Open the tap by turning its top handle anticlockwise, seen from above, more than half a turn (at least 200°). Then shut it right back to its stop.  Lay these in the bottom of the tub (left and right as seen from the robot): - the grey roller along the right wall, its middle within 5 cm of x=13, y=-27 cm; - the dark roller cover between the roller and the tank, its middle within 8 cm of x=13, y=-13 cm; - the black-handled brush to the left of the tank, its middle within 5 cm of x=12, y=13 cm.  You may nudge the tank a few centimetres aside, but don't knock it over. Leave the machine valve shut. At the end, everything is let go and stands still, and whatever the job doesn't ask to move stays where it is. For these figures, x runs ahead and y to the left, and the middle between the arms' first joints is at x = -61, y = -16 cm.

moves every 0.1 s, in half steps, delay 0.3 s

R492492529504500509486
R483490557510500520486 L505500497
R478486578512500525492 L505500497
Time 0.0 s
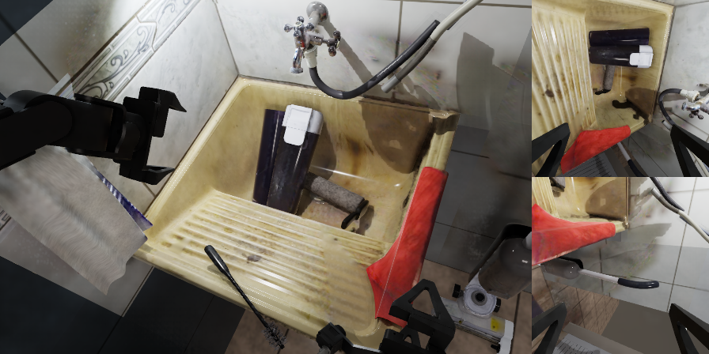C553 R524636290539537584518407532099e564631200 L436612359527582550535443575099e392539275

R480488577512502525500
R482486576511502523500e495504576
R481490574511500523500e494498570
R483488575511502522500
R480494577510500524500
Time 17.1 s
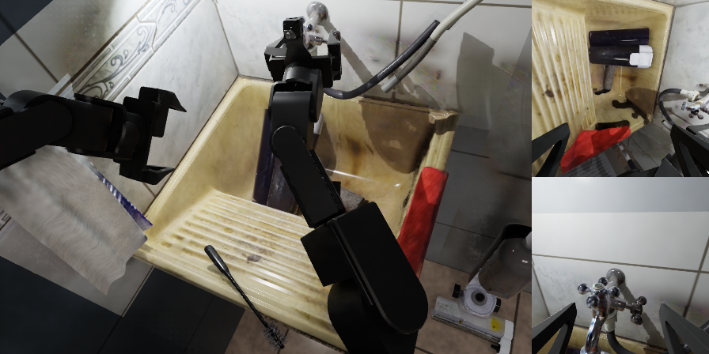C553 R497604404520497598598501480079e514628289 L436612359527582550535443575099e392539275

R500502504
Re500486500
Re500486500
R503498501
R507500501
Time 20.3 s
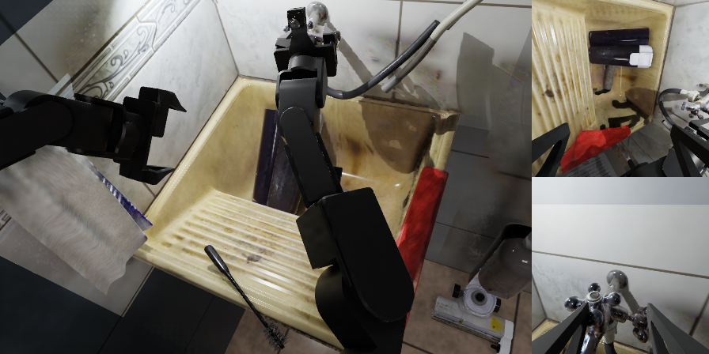C553 R498605411515499599599498485054e510620291 L436612359527582550535443575099e392539275

R518502496
R516500497
R516500497
R513500498
R511502499
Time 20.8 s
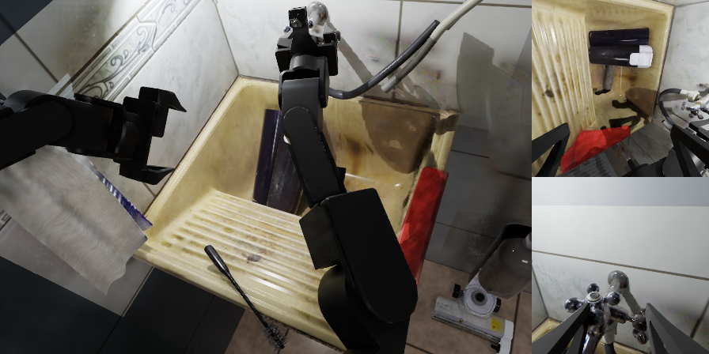C553 R499605411514499599599498486053e511620290 L436612359527582550535443575099e392539275

R504502500
hold
hold
hold
R499506485
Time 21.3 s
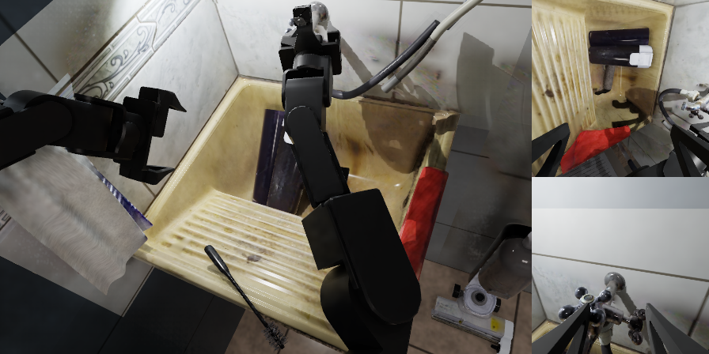C553 R500604411515498599599499485053e512620290 L436612359527582550535443575099e392539275

R498508470
R498508474500488500514
R486502485501474497514
R477496489502470499509
R483494488500470500500
R465502488500474500517
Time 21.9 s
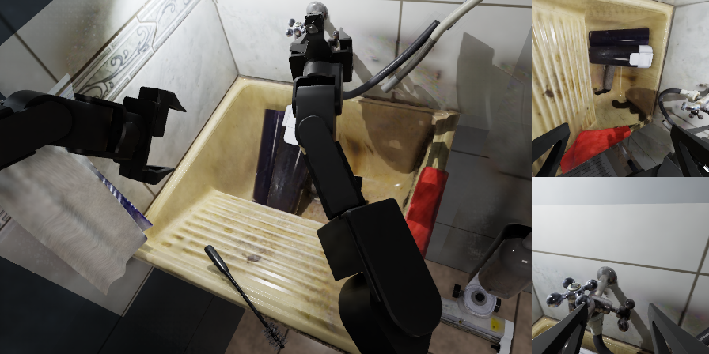C553 R504606407512499599599500488061e518623287 L436612359527582550535443575099e392539275

R448504490500478500517
R439504494500482500510
R439500494502484499500
R442500495500484500500
R440504496500482500500
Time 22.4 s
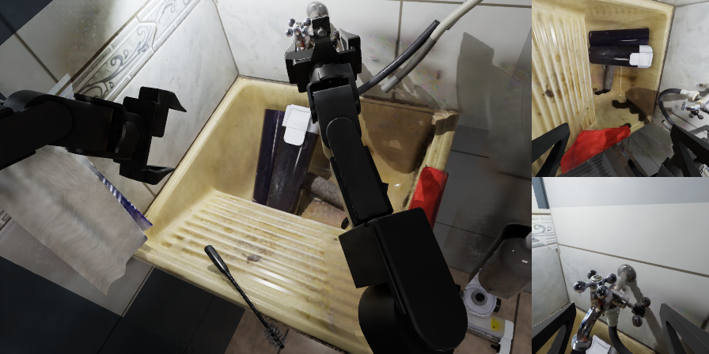C553 R500606404492499600600500508081e524625283 L436612359527582550535443575099e392539275

R445502496500484500500
R457502499500490500500
R469500504500488500500
R478500509500486500500
R495500513500490500500
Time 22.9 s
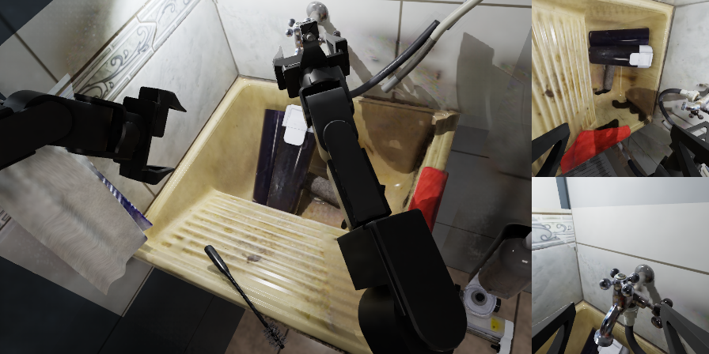C553 R494606403484499599599500516081e524625283 L436612359527582550535443575099e392539275

R503502516498492501500
R496494515500490500500
R488488512500492500500
R480490510
R471492505
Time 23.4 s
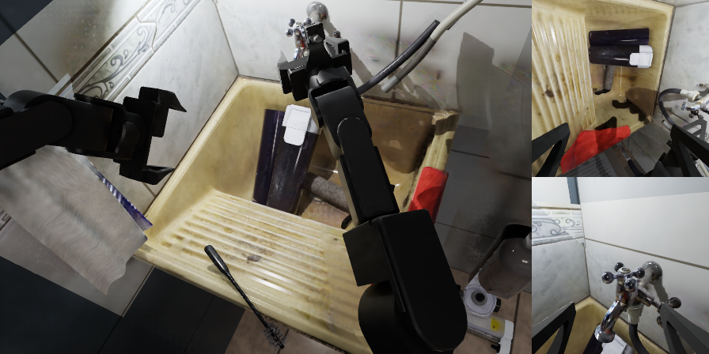C553 R494609404475499597597499525081e524625283 L436612359527582550535443575099e392539275

R467490505502494499500
R469490504502494499500
R470492503
R474492502
R485496501
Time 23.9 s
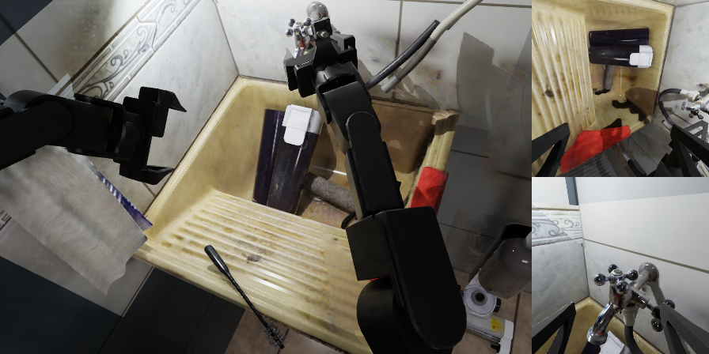C553 R496609405473500596596500527081e523623284 L436612359527582550535443575099e392539275

R493498499
hold
hold
R495500516
R491500531
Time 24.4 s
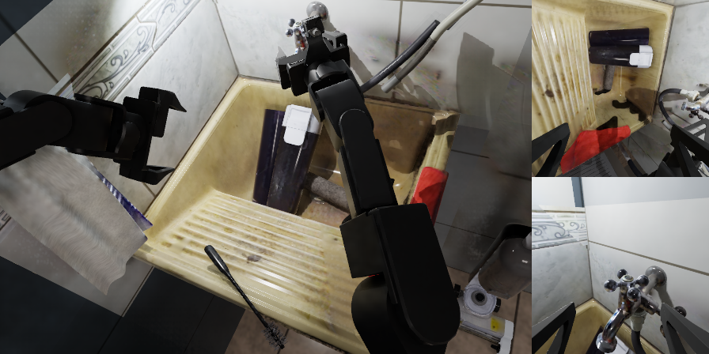C553 R493607405472499596596500528081e521622285 L436612359527582550535443575099e392539275

R489502541
R493506539
R500516522496506500500
R501522506496506500500
R492518493499502498490
R485514487499498498490
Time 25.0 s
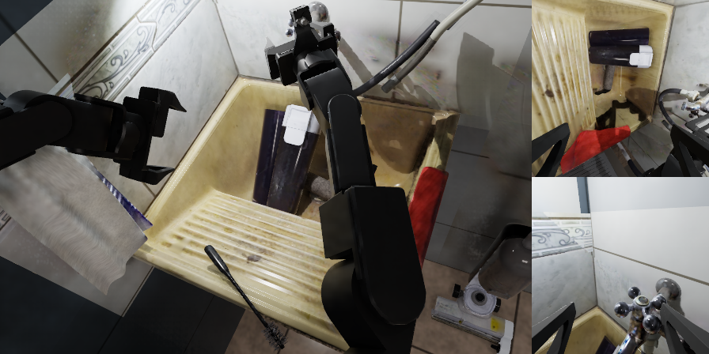C553 R487605412470497595595500530081e512617289 L436612359527582550535443575099e392539275

R489516487498496496489
R486512489
R487510491501498497492
R488510493501496497495
R489512492499500498492
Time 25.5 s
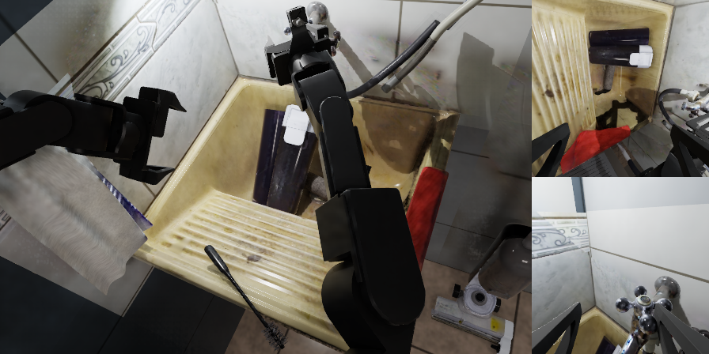C553 R487605411473498596596501527069e513618289 L436612359527582550535443575099e392539275

R494512492499506498494
R489512496501514497491
R487510500501522497494
R478512504499524498493
R465514506498524496500e467496514
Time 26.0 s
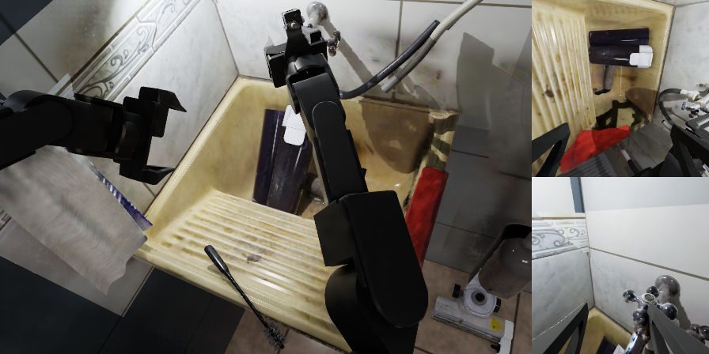C553 R486605411478497597597501522055e513620289 L436612359527582550535443575099e392539275

R458514505498518496495e463492516
R466508503500512496500
R478498500
R478498500
R480500501
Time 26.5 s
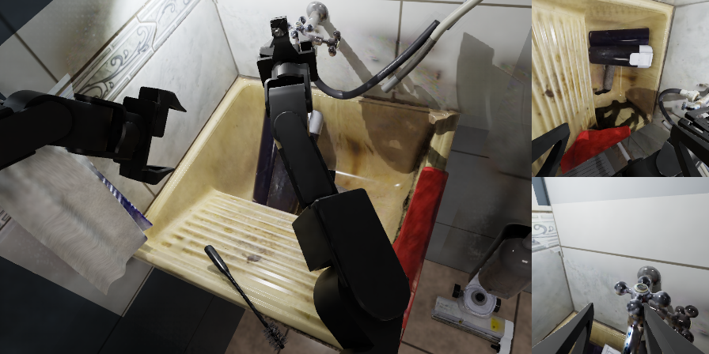C553 R487608412503499600600502497045e509621291 L436612359527582550535443575099e392539275

R482500500
R484500499
R484500499
R484498499
R484498499
R488498499
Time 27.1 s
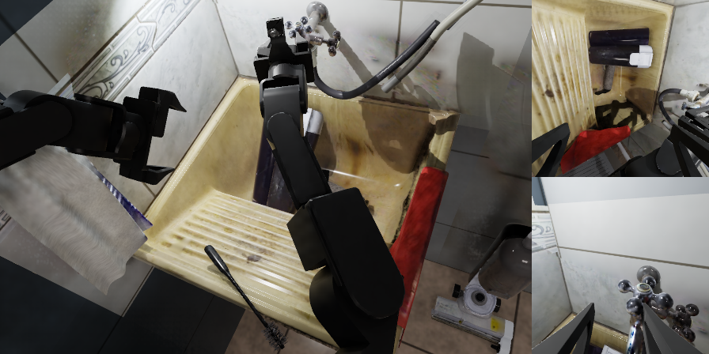C553 R486608412504499600600502496045e507621292 L436612359527582550535443575099e392539275

R490498498
R493498499
R493498499
R493498499
R496498500
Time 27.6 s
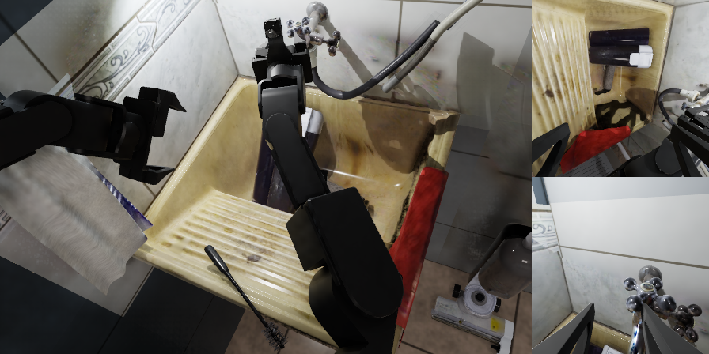C553 R485608412504499600600501496045e507621292 L436612359527582550535443575099e392539275

R496498500
R496498500
hold
hold
R504500500
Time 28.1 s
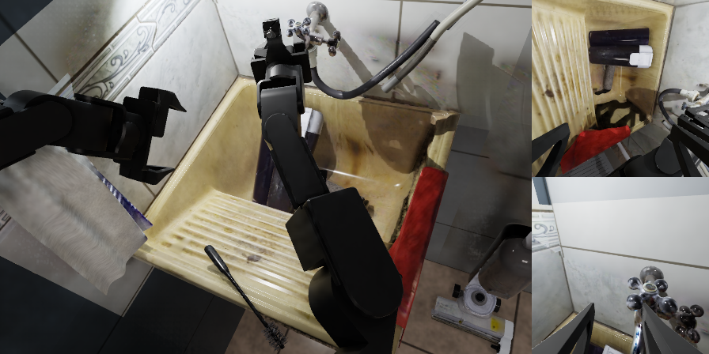C553 R484608412503499600600501497045e507621292 L436612359527582550535443575099e392539275

R507500501
R507500501
R509502500
R506498486
R504496471
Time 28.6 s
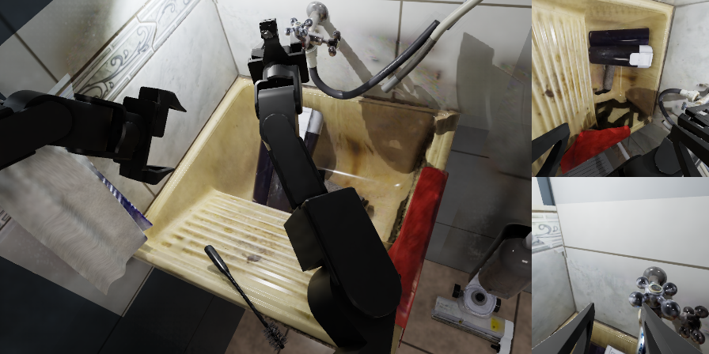C553 R483608412503499600600501497045e507621292 L436612359527582550535443575099e392539275

R506498457500494500514
R533506450498492501514
R568520467496488502517
R573522482496484502510
R566518494497494504506
R564512500498494505516
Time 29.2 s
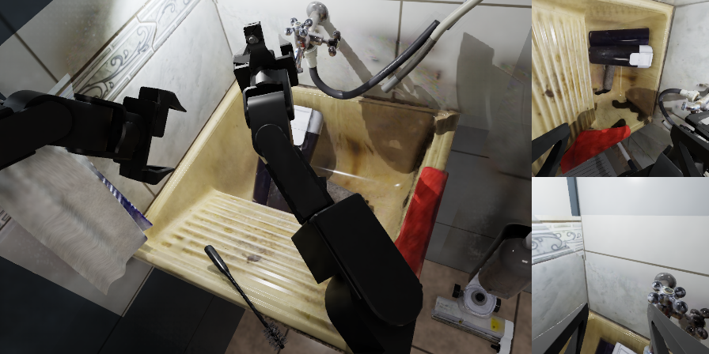C553 R477603404493497600600498507058e513622289 L436612359527582550535443575099e392539275

R556514501498488505515
R573516504495496504509
R588516512495504504500
R579510517496504506500
R567510518496504506500
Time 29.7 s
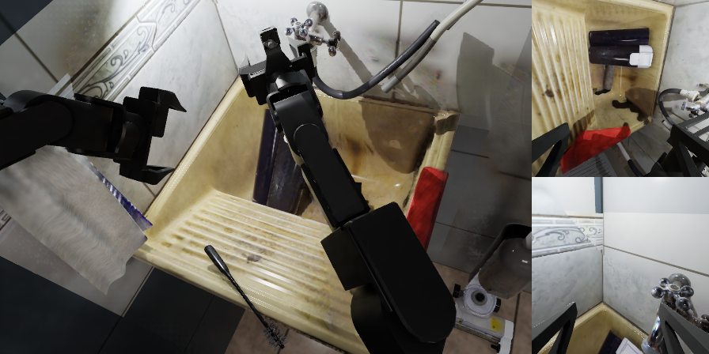C553 R479605401474497596596496526079e521623285 L436612359527582550535443575099e392539275

R562502518498504505500
R559500516498502505500
R554504514498504505500
R543506510498506505500
R530504507498506505500
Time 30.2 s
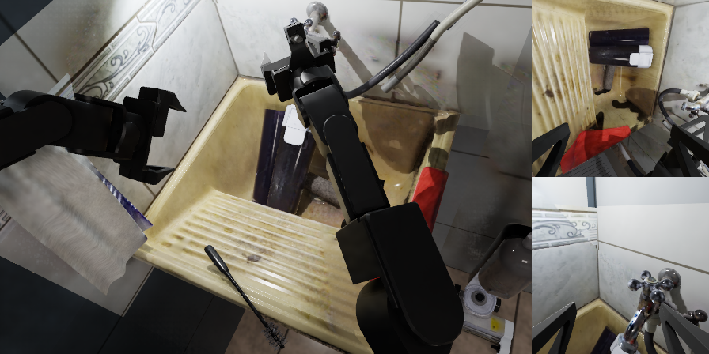C553 R486607403469499595595497530080e522622284 L436612359527582550535443575099e392539275

R525502506498504505500
R524502504498504505500
R530502503498506505500
R523502502
R521504501
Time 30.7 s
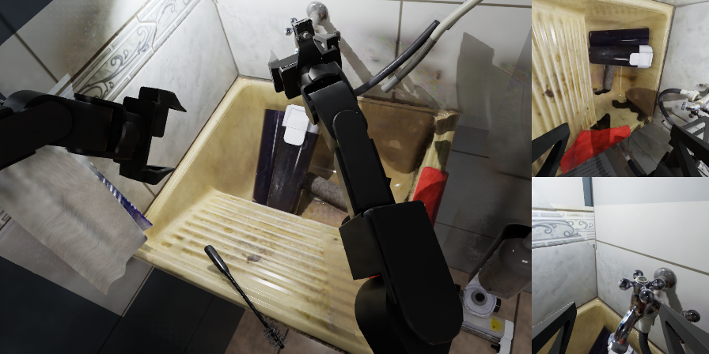C553 R489607404469499595595498531080e522621284 L436612359527582550535443575099e392539275

R514504502
R507502501
R504502500
hold
hold
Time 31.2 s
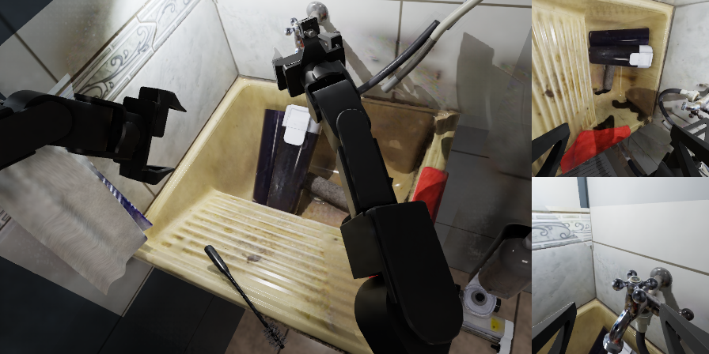C553 R491607405470499595595499530080e521621285 L436612359527582550535443575099e392539275

R495500516
R487500533
R484500541
R466498535
R472504516499502498496
R484510503
R477508494501498497488
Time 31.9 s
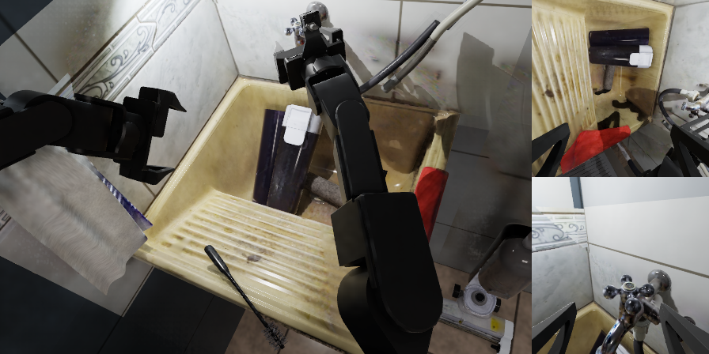C553 R490607410471498596596501529080e516618287 L436612359527582550535443575099e392539275

R471506490500496496491
R482510491500496496491
R480506492501496497495
R480506492501500497491
R479506493501502497494
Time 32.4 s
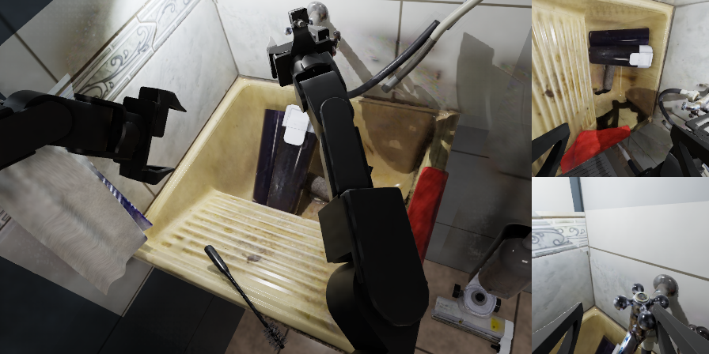C553 R487606411473498596596502527066e513617289 L436612359527582550535443575099e392539275

R475506494500510496491
R471506501500522496494
R462506503500522496493
R452510506498520496500
R445510505500514496500
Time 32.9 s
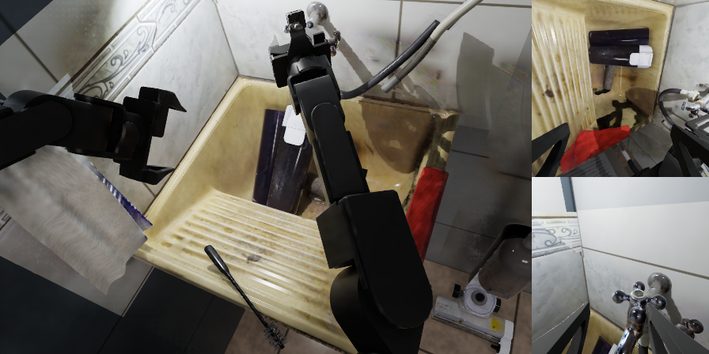C553 R489606411484497599599502516052e514619289 L436612359527582550535443575099e392539275

R447508506500510496500
R462510503e478492509
R462508501
R469506500499494494500
R473502500500496496500
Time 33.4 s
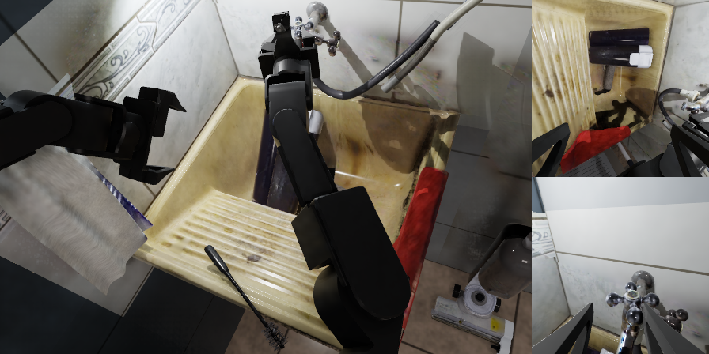C553 R488606412505498600600503495047e509620291 L436612359527582550535443575099e392539275

R473500500500496496500
R475500499
R475498499
R478498500
R480498501
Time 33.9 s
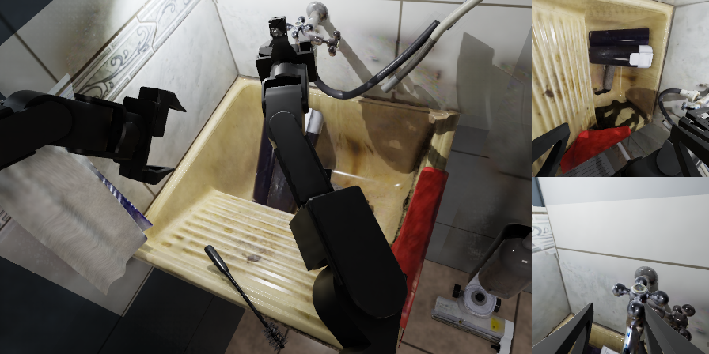C553 R487608412505499600600502495047e508619292 L436612359527582550535443575099e392539275

R484496499
R488496499
R491496500
R493496499
R495496498
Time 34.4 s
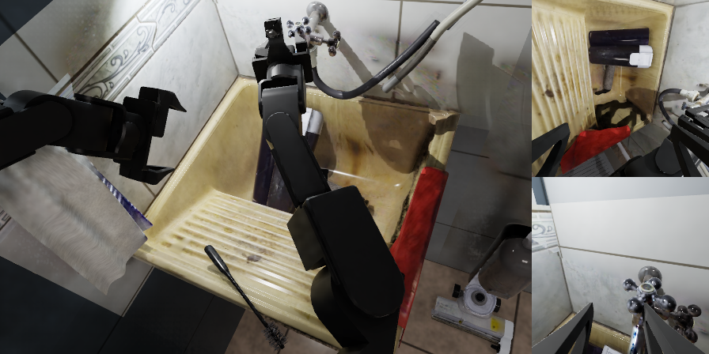C553 R485608412504499600600501496047e507619292 L436612359527582550535443575099e392539275

R496496500
R500498500
R504500500
R509502500
R512502501
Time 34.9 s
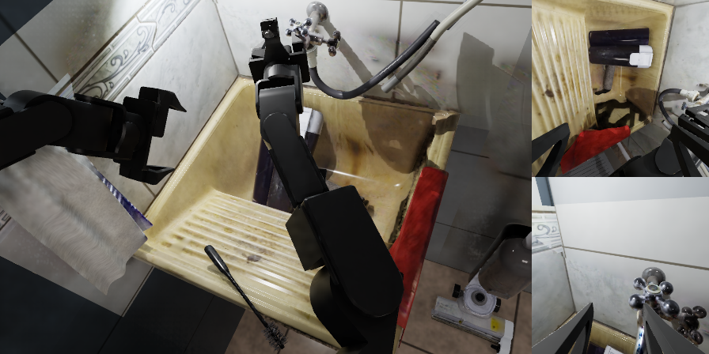C553 R483608412503498600600501497047e507619292 L436612359527582550535443575099e392539275

R519504502
R519504502
R519504502
R514500487
R508496471
R500496455500492500512
R504502449500486500512
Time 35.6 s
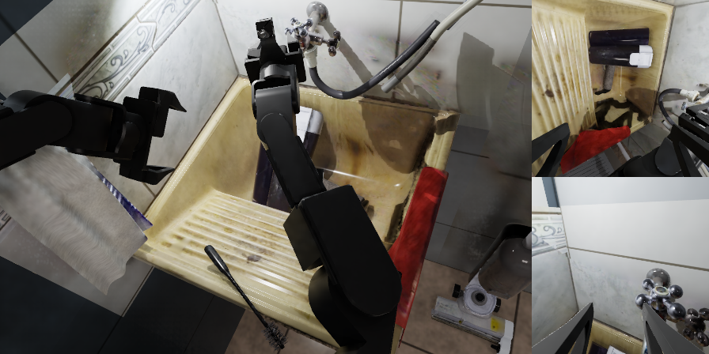C553 R482607412502498600600501498047e507619292 L436612359527582550535443575099e392539275

R528514462500480500516
R539516479499478503510
R543510492498490505505
R540506496500490504515
R532506498499484503515
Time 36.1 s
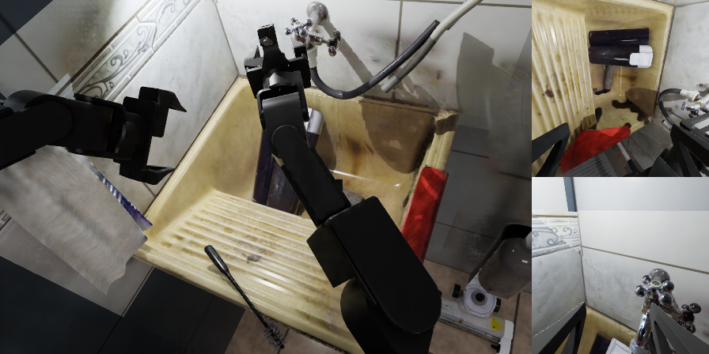C553 R482605403491498600600498509063e517621287 L436612359527582550535443575099e392539275

R552508501497490504509
R563506509498498505500
R554504514499500507500
R538502515498498505500
R534498515500496504500
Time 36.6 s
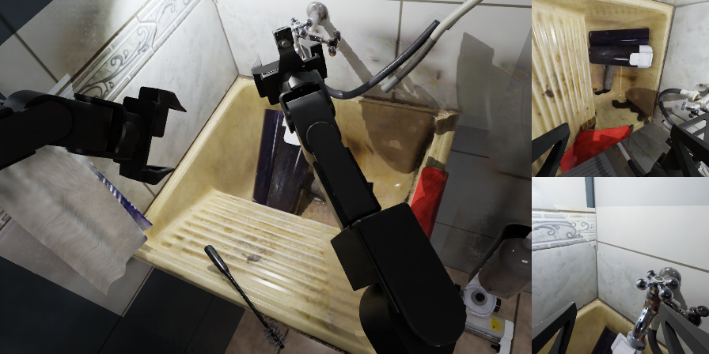C553 R484607402475499597597497525079e523621284 L436612359527582550535443575099e392539275

R534492515500498504500
R528496511
R512496507
R499496503
R499494503
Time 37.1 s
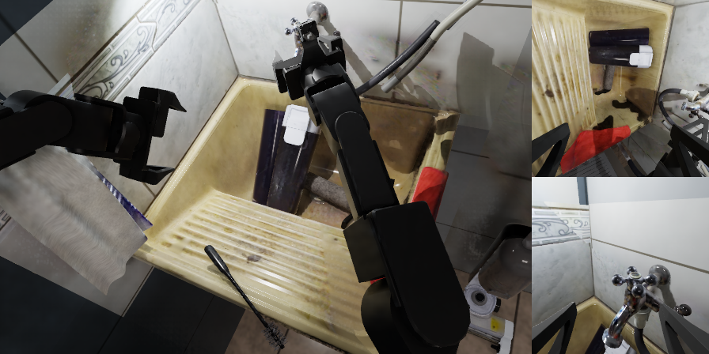C553 R492608404472500596596498528079e523620284 L436612359527582550535443575099e392539275

R501494502
R503494501
R501496502
hold
hold
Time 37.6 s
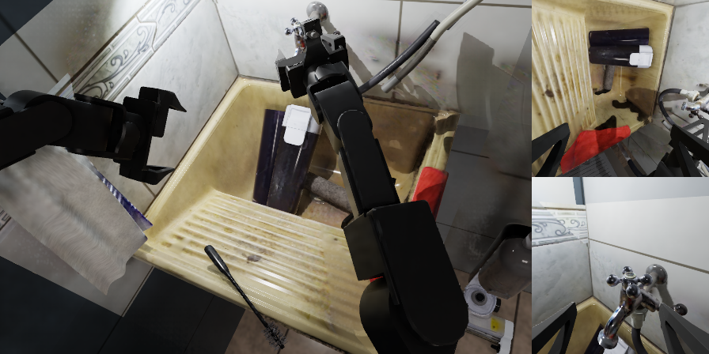C553 R492608405472500596596499528079e523620284 L436612359527582550535443575099e392539275

hold
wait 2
R495500516
R489500532
R492502529
R491506522
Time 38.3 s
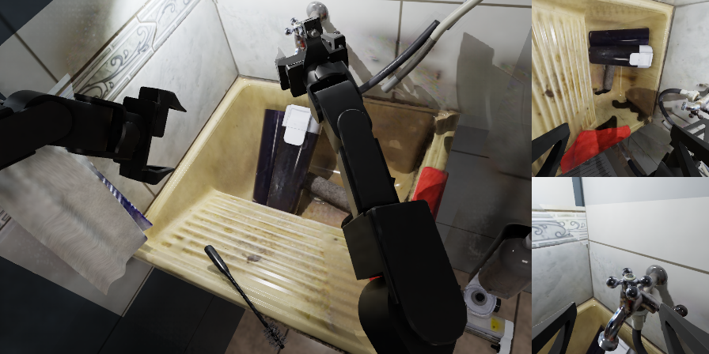C553 R492608405472499596596500528079e522619284 L436612359527582550535443575099e392539275

R494508519
R496508515
R486508503499500498495
R485510496501500497495
R489512496
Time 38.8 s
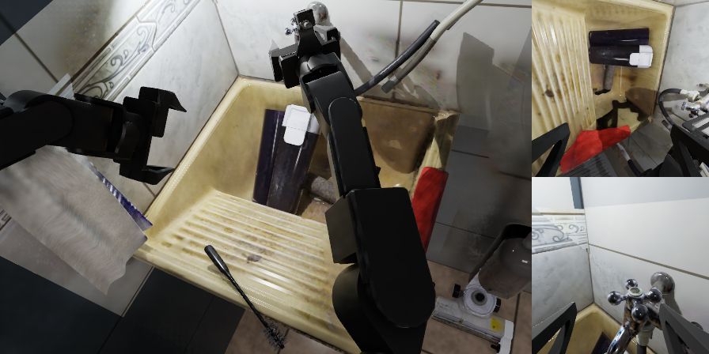C553 R489607411472499596596501528079e514616288 L436612359527582550535443575099e392539275

R480508492501496497488
R488512493499498498488
R482514491498496496493
R480516490498494496500
R481518489499494498500
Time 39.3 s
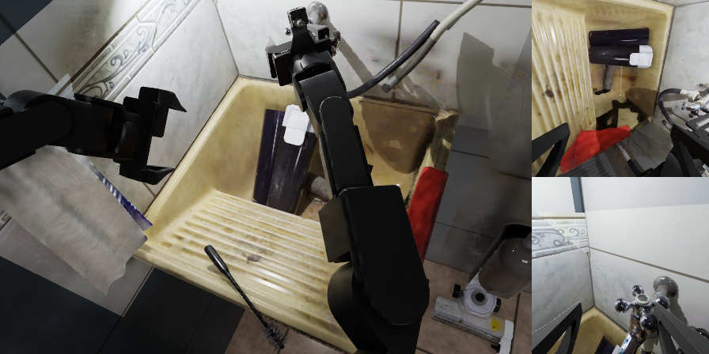C553 R487605411474497596596501526065e513616289 L436612359527582550535443575099e392539275

R481518489
R481518489
R483516493
R484514495
R487514495
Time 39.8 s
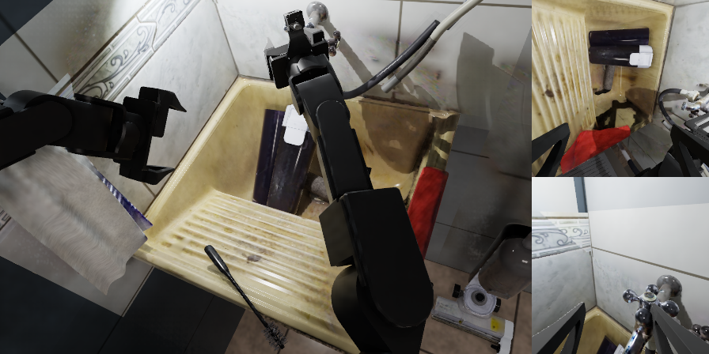C553 R486606410473497596596501527062e514617288 L436612359527582550535443575099e392539275

R488514495
R490514494
R487512495
R490508498
R493506499
R493506499
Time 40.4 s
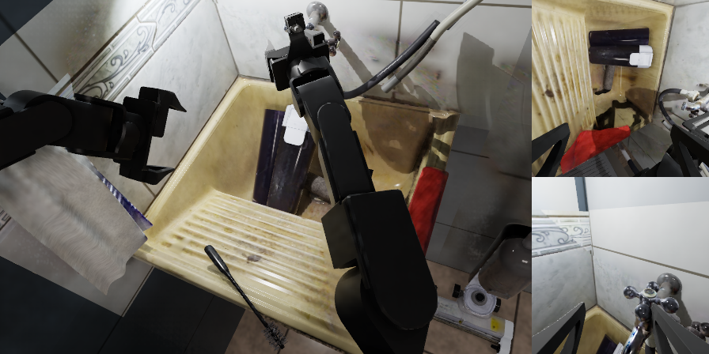C553 R486606409473497596596501527062e516618288 L436612359527582550535443575099e392539275

R493506499
R493504499
R493504499
R493504499
R493504499
R494502501
R494502501
R494502501
R494502501
R494502501
R505502473
R517502445
R521498425
R527484451
R537494457496510502494
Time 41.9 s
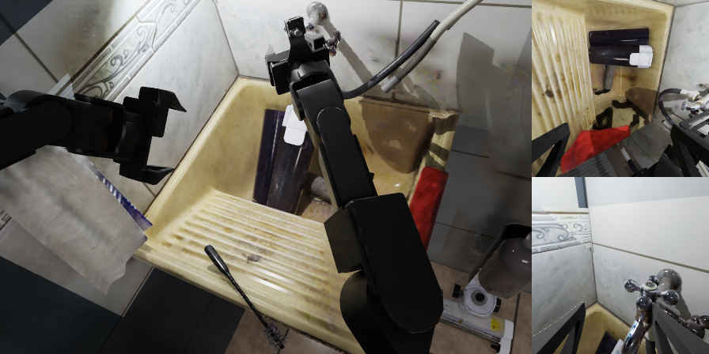C553 R485609406472499596596501528062e518620286 L436612359527582550535443575099e392539275

R541514451484518503494
R535518440487514504500
R535526449487514504500
R531540458485514505500
R528550462483514506500
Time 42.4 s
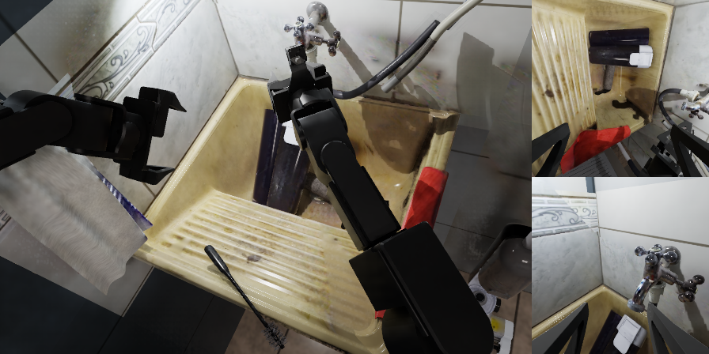C553 R486614393474507596597502526056e530627279 L436612359527582550535443575099e392539275

R531530478490512503500
R539534488486514503494
R549548491478522504494
R547544492482518504500
R547552492478518504500
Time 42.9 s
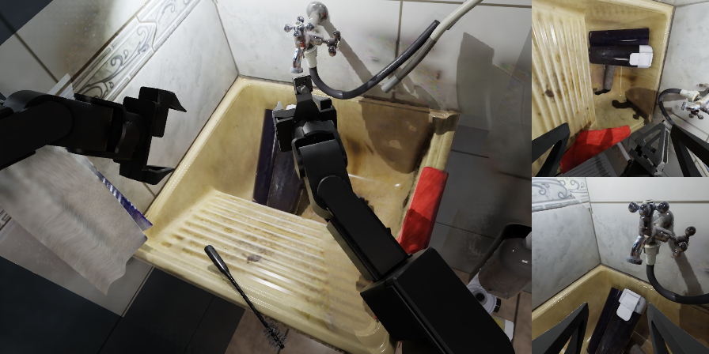C553 R487624384481519596598509518055e536633274 L436612359527582550535443575099e392539275

R558560492471524505500
R550536498483520502500e503508496
R547542497481520503500e500508500
R548556494472524507500
R548560494470526506500
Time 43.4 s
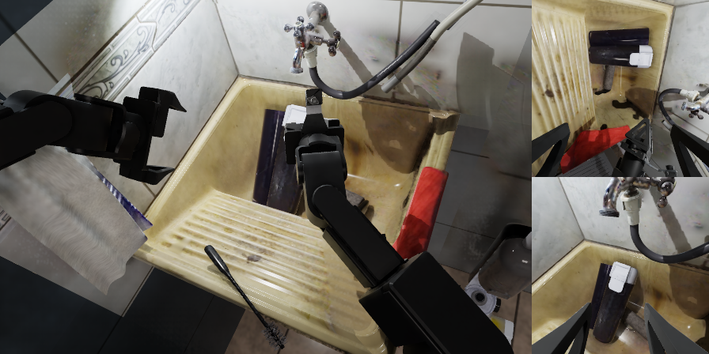C553 R492638381491538592599514504050e536635274 L436612359527582550535443575099e392539275

R544564499470526506500
R540568500468526507495
R545570500467526505495
R540542505481520503500
R541542507481522503500
